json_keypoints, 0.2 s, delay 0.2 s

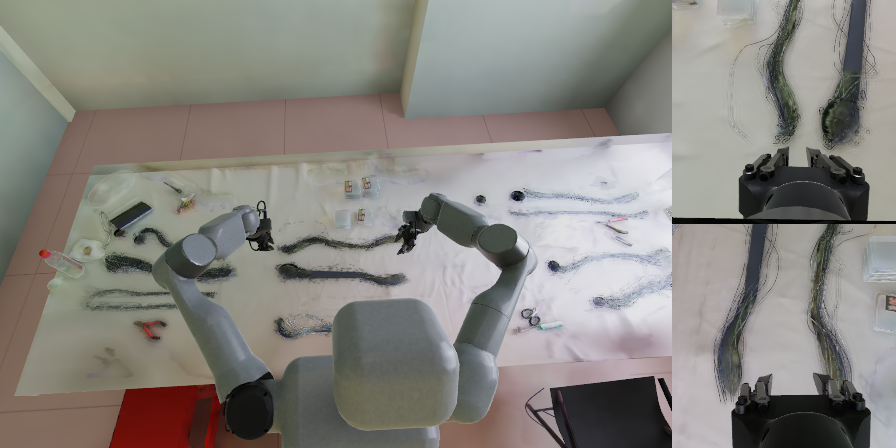R 560 -223 79, -4 30 -95, 100 3 -3, 56. L 581 276 116, 14 -17 -97, -99 -4 -14, 25. Camera -29 26 1393, 48 -1 -88, -6 -100 -2
{"right": {"points": [564.2, -259.2, 193.8, 522.0, -224.2, 80.5, 598.0, -221.8, 78.5]}, "left": {"points": [564.3, 297.1, 233.1, 558.8, 275.3, 113.1, 603.8, 277.2, 119.3]}}

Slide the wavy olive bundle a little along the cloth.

{"right": {"points": [522.6, -256.4, 190.8, 477.5, -221.2, 78.4, 554.6, -214.5, 76.2]}, "left": {"points": [529.3, 331.4, 255.4, 516.7, 309.3, 134.4, 575.8, 311.8, 142.4]}}
